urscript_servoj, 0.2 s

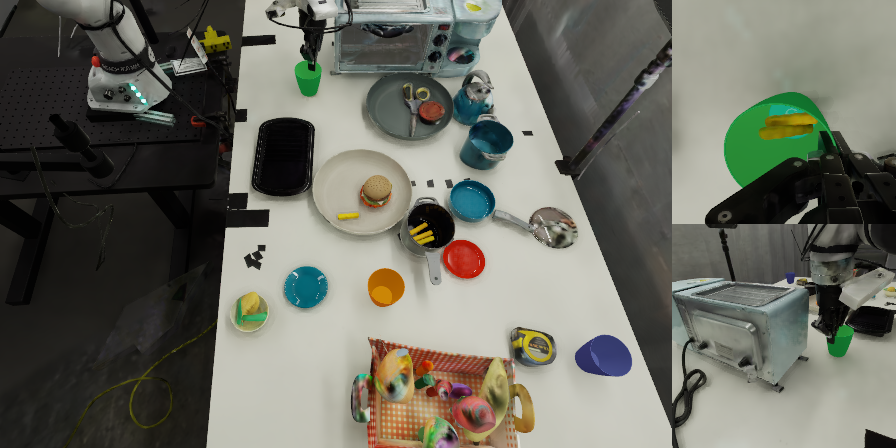R joints -9 20 16 -137 -27 149 55, 468 54 66, -6 -14 -99, 40 91 -15, 4. Camera 460 -863 844, 4 45 -89, 100 -8 1
servoj([-0.1565, 0.3427, 0.2806, -2.3915, -0.4755, 2.6032, 0.9548])
rq_move(244)

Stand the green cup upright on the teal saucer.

servoj([-0.1783, 0.2724, 0.3128, -2.4049, -0.4162, 2.5544, 0.9045])
rq_move(255)
